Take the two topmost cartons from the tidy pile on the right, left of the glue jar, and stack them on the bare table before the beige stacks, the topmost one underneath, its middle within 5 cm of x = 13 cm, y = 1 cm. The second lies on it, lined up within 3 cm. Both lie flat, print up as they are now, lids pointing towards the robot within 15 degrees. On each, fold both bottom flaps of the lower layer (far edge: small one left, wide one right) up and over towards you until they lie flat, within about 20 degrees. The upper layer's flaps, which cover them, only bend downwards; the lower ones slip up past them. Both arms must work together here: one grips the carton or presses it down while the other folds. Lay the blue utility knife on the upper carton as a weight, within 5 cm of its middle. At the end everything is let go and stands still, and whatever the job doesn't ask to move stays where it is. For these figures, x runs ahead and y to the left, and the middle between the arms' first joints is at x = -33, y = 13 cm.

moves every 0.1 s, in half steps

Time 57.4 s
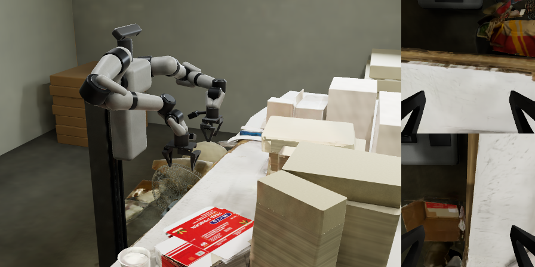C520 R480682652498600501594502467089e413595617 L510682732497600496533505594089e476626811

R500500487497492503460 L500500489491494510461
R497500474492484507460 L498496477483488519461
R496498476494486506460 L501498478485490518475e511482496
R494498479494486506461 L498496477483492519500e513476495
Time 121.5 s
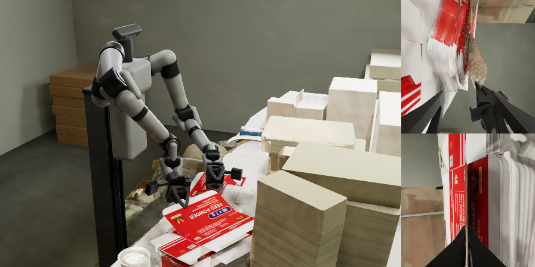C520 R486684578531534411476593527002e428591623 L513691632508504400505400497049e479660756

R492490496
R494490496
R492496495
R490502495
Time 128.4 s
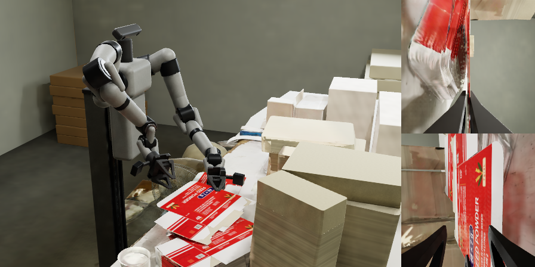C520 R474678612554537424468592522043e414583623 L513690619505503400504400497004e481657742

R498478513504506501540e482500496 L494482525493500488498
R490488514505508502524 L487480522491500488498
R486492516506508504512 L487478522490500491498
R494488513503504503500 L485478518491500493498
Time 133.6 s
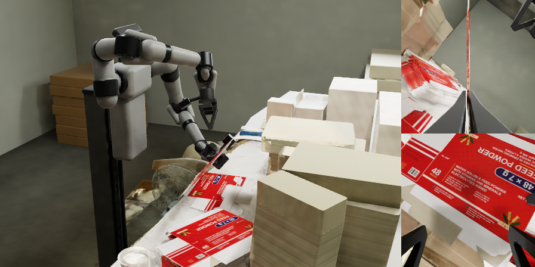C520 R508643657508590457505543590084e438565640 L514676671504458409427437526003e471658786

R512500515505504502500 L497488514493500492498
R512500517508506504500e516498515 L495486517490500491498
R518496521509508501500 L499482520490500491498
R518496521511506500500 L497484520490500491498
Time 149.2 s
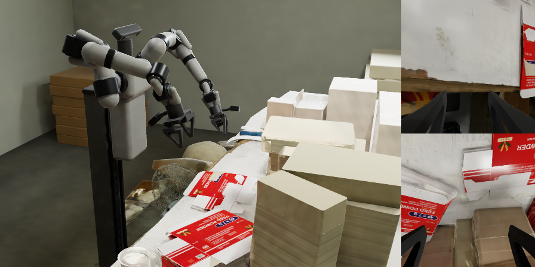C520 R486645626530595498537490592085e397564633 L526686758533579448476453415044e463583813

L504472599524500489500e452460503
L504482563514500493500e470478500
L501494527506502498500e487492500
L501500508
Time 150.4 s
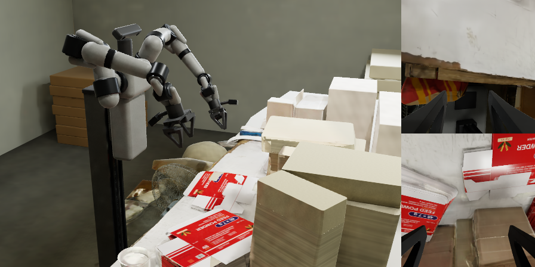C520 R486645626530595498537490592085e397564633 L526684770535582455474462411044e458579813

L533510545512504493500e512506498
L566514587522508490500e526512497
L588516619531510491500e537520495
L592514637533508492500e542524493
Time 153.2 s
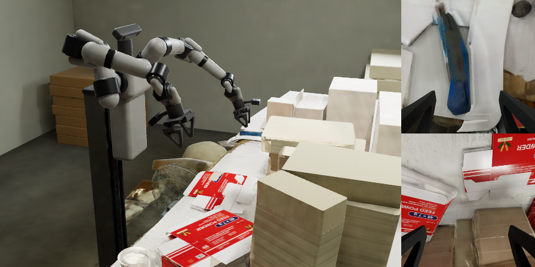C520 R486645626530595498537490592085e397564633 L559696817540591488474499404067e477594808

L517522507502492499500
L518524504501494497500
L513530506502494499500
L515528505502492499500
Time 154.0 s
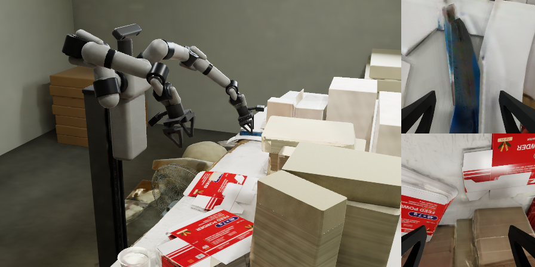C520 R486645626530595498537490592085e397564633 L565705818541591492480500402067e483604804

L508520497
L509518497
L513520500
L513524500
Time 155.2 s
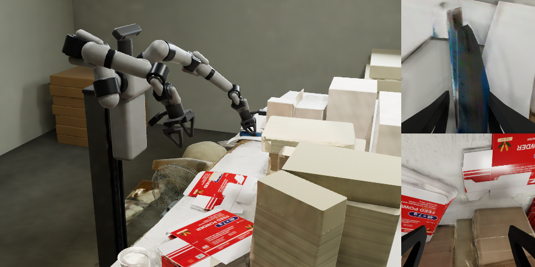C520 R486645626530595498537490592085e397564633 L568710817542590492480500402038e485609802

L482476504
L486466509
L492472507
L493470505
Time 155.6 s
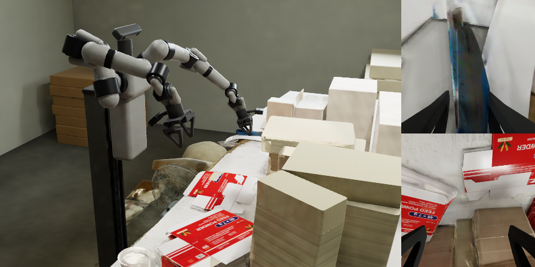C520 R486645626530595498537490592085e397564633 L563708818540591492480500402038e483605805

L491468503
L488464509
L488464509
L489464506
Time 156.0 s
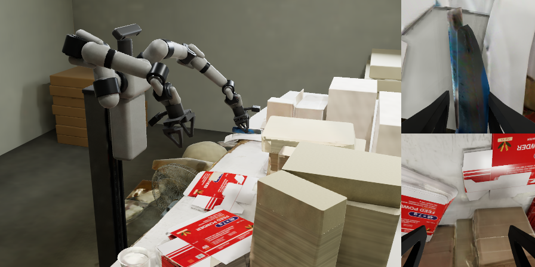C520 R486645626530595498537490592085e397564633 L558705819539592492480500402038e479600807

L489464506
L488464509
L496470508
L506476506
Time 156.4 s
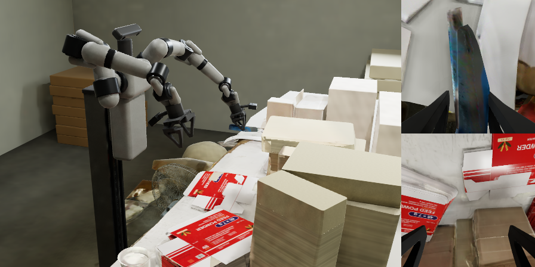C520 R486645626530595498537490592085e397564633 L555702820539592492480500402038e476596809

L514480503
L513482500
L511482500
L511482500
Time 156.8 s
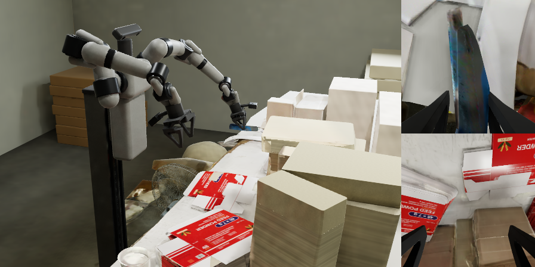C520 R486645626530595498537490592085e397564633 L555701819540591492480500402038e476596809

L510486503
L505494502
L503498501
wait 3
L498494494500502500490e496494501
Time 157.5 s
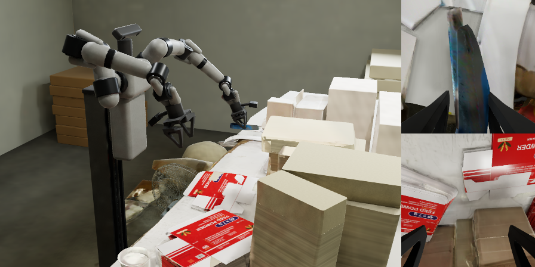C520 R486645626530595498537490592085e397564633 L556700820540591492480500402038e476595809

L489486474500512500490e489482504
L473476448503522501490e479466506
L456468426503532503490e467456508
L443458412505538502490e457448509
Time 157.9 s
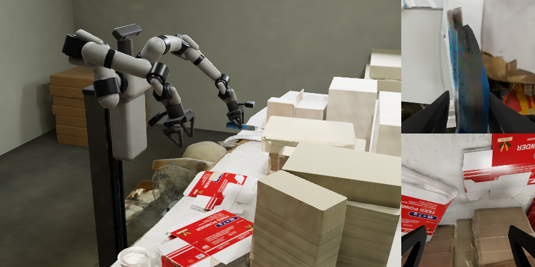C520 R486645626530595498537490592085e397564633 L549695808537592486464501407038e471589810

L427452405503540503490e446444509
L413454400501540502490e438448510
L410454399499538498490e433454509
L410458403497534497490e435462509
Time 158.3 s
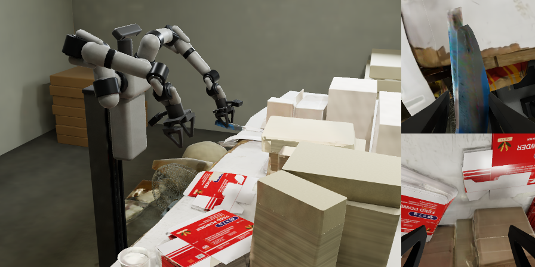C520 R486645626530595498537490592085e397564633 L531687786531592476439500421038e459579812

L420462414497528497490e443472506
L441466432497520497490e455482504
L466478459499512496490e471490502
L486492486501506497490e488496502
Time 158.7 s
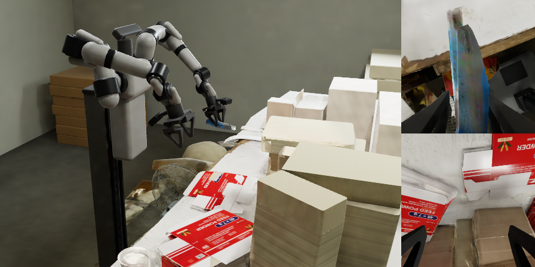C520 R486645626530595498537490592085e397564633 L521681774530590470430500429038e451575813

L494500500
L494504500
L497504499
hold
L499504496e506502500
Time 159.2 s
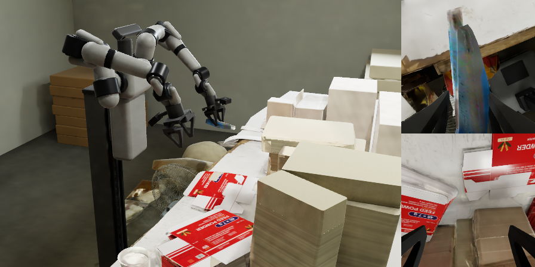C520 R486645626530595498537490592085e397564633 L521681774531590470430501429038e451575813

L506506487503508503490e518504498
L513514476504514505490e534510494
L519524459504520505490e552516490
L523530447505524507490e566522482
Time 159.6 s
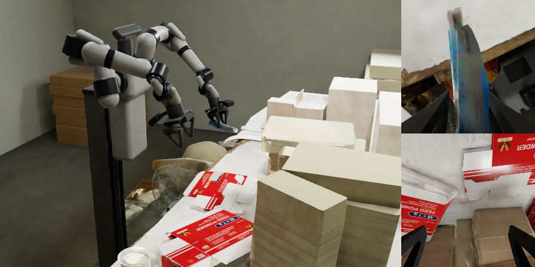C520 R486645626530595498537490592085e397564633 L524683769528591470424502436038e458577811

L527534433507530508490e577528477
L531536416506534506490e585534469
L531538397504536505490e589540459
L524544385505538507490e592546448
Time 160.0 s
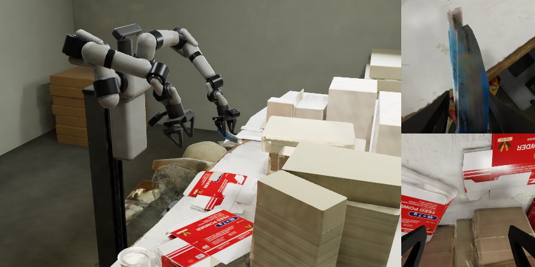C520 R486645626530595498537490592085e397564633 L532689753519593470411503454038e473584805

L523542368505538507490e592550437
L516538352504538505490e589554427
L505534339501538504490e581558418
L494532330498538505490e572558410
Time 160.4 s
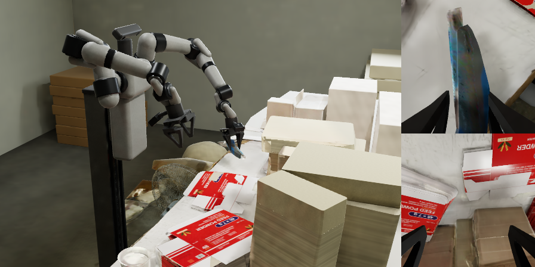C520 R486645626530595498537490592085e397564633 L536695725511594469403504478038e490594790

L483526325498536505490e563558403
L475518324497532503490e552556398
L461510323493530505490e540552398
L451504330493528505490e530548400
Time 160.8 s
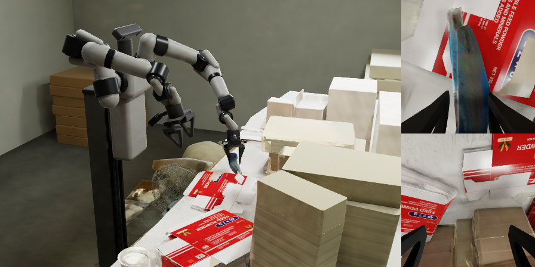C520 R486645626530595498537490592085e397564633 L534697695504594465400503496038e499603774

L447498343493524505490e518542404
L443492355493520505490e512536410
L441488372493518505490e505530420
L444488393494516506490e501524432
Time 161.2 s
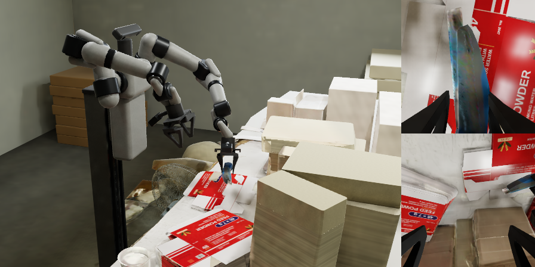C520 R486645626530595498537490592085e397564633 L525695666499592460401503510038e502610756

L452490415496512506490e497520444
L465492438498508505490e498514458
L474496465498504505490e497510475
L486500486e498506490
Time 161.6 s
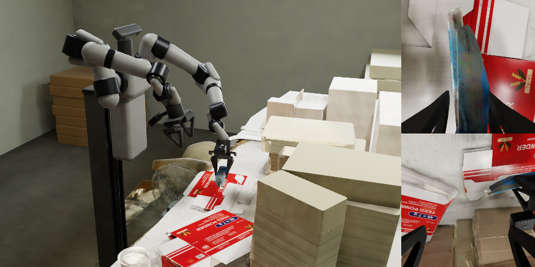C520 R486645626530595498537490592085e397564633 L518692653494590457401501517038e501612748

L495504498
L496502499
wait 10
L505512496
L509522495
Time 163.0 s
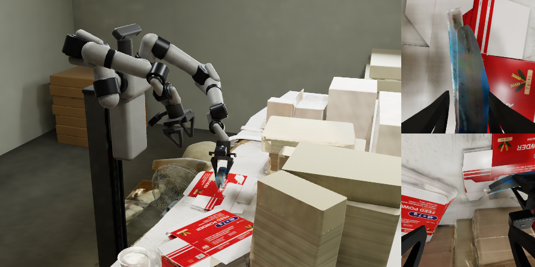C520 R486645626530595498537490592085e397564633 L518694653493591458401500516038e501613747

L510528492
L504518492
L503518490
L505522490
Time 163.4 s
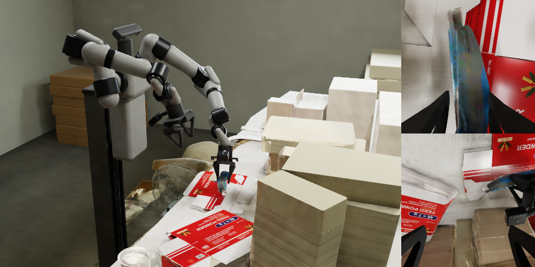C520 R486645626530595498537490592085e397564633 L520699652493591458401500515038e500616745

L507528491
L501518491
L501518491
L503522490
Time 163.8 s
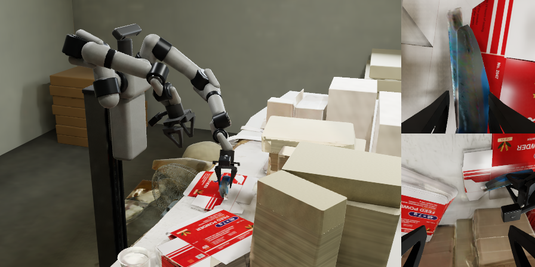C520 R486645626530595498537490592085e397564633 L522703651493591458401500515038e500618742

L502520495
L499518496
L496516495
L497514499499502498525
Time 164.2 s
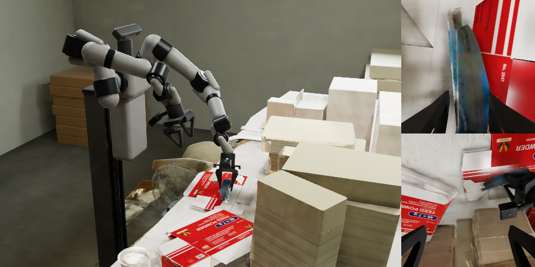C520 R486645626530595498537490592085e397564633 L522705650494590458401500516038e499619741

L497514503502502499525
L497510503502500499523
L497506503500502500505
L494504502
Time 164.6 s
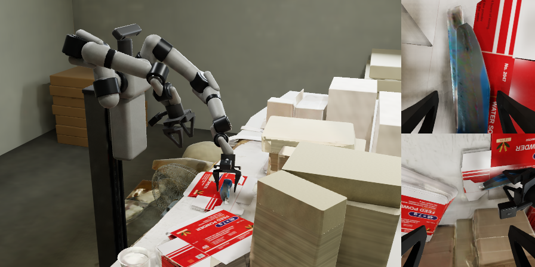C520 R486645626530595498537490592085e397564633 L522706650494590458401500516062e499620741

L497506503
L497506503
L498492507
L500480513
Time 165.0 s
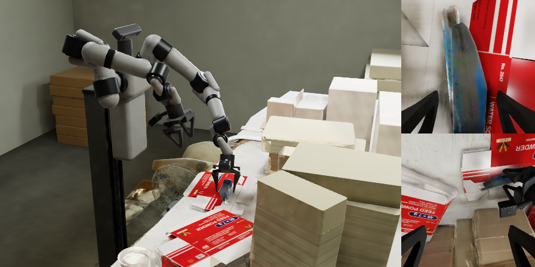C520 R486645626530595498537490592085e397564633 L521706650493590457401500517062e499620741

L504472516
L510472516
L512472517
L509472518
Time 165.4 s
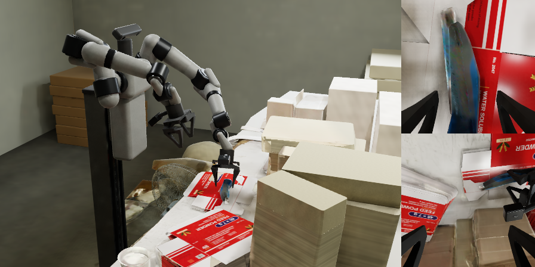C520 R486645626530595498537490592085e397564633 L521701652492590457402499517062e500617745

L509470518
L510468516
L511474513
L509474514
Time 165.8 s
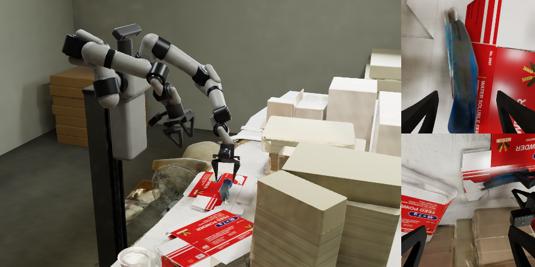C520 R486645626530595498537490592085e397564633 L521697655492590457402499517062e501614748

L508472516
L510468516
L512468517
L510466516
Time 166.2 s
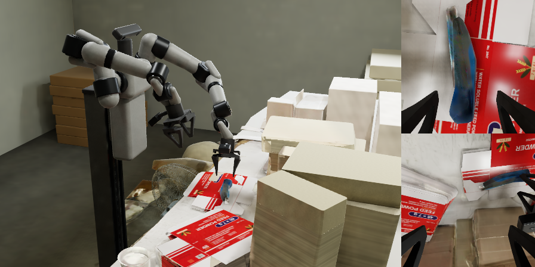C520 R486645626530595498537490592085e397564633 L521692657492590458402499518062e502610751

L510466516
L510476509
L510486505
L504492501
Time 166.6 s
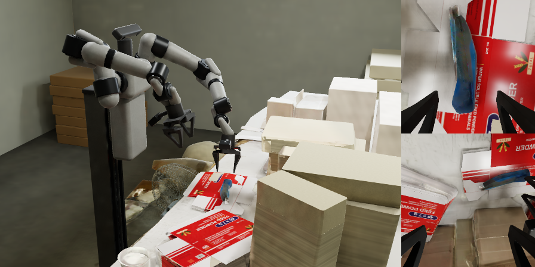C520 R486645626530595498537490592085e397564633 L522689659492590458401500517062e502608752

L504492501
L504492501
L502496499
hold
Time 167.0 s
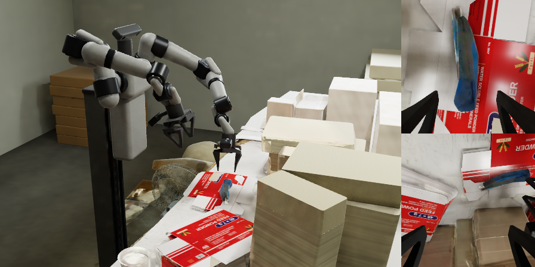C520 R486645626530595498537490592085e397564633 L523688659493590458401500517062e502608753

hold
hold
hold
hold
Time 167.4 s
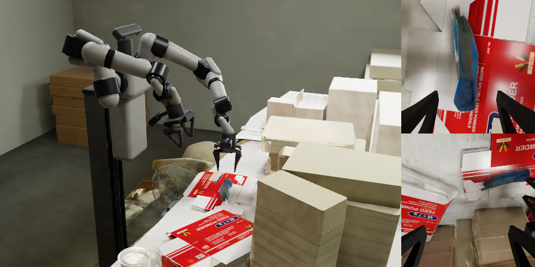C520 R486645626530595498537490592085e397564633 L523688659493590458401500517062e502608753

hold
hold
hold
hold
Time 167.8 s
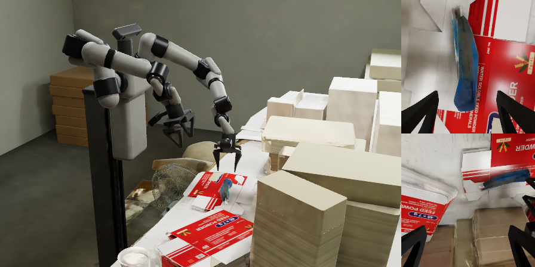C520 R486645626530595498537490592085e397564633 L523688659493590458401500517062e502608753

hold
hold
hold
hold
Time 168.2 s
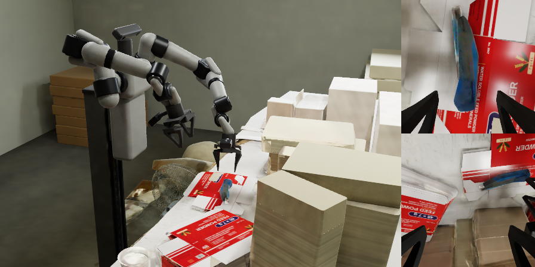C520 R486645626530595498537490592085e397564633 L523688659493590458401500517062e502608753

done
